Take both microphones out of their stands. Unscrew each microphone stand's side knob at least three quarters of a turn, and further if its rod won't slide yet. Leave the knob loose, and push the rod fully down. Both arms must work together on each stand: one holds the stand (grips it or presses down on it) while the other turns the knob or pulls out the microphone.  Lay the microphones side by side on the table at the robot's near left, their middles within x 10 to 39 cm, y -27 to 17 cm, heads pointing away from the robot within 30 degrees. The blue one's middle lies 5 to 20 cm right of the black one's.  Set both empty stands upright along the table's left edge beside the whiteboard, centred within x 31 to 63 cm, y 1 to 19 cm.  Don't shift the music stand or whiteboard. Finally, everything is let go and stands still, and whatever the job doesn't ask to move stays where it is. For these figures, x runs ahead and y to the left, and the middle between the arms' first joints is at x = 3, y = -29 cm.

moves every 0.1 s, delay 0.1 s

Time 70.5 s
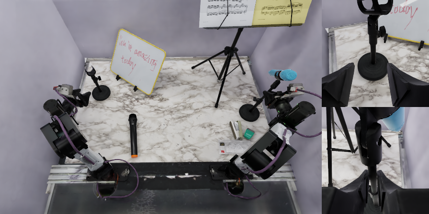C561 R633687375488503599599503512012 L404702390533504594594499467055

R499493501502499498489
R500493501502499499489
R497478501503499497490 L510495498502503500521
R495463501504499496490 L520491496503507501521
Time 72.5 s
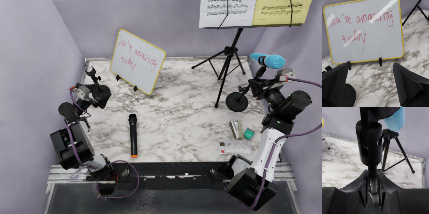C561 R597657369463495593593495536012 L437686382566489575575514436075

R470501492503496498490 L527488494506509502500
R465503494503495498490 L531487493506510502500
R472504495503496498490 L526491495505508501500
R472502496504496498490 L525490494505508501500
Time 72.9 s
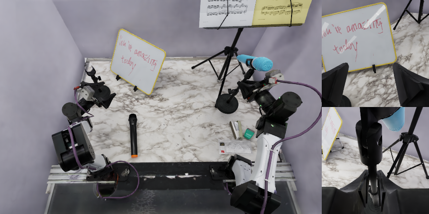C561 R584656367454495589589495546012 L445682380572487568569519430075

R473501498504497499490 L526489494505508501500
R466500499505495499490 L530488494505510502500
R473499498505496498490 L525490495504508501500
R474497499506496499490 L524489495505508501500
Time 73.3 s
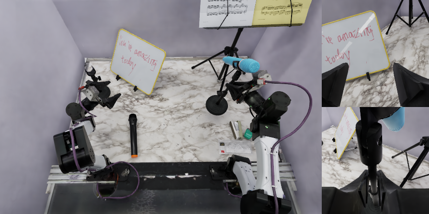C561 R571657366444495583583497556012 L453679377578485561563523426075

R474496501506497499490 L524488496505508501500
R466494502507495500490 L530486495506509502500
R473494502508495499490 L524487497506507502500
R474493506508496499490 L524485497506507502500
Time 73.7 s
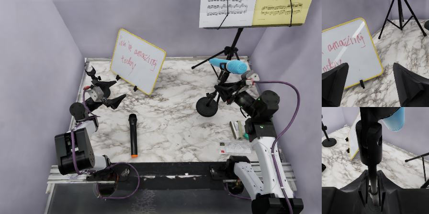C561 R559658364436496576576499564012 L460677374583484554556526421075

R474490509509496500490 L523485499506507502500
R465487510511494501490 L527484500507508502500
R471483507512494501490 L522484502507506502500
R471478507514494501490 L522484502507506502500
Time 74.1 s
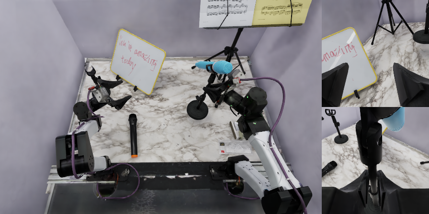C561 R548663365428500569569502572012 L468674372587483546549530418075

R472473508515495502490 L523483501507506502500
R463470508516492503490 L527481500507508502500
R470467506516493503490 L522483502507506501500
R470463506517493505490 L522483502507506501500
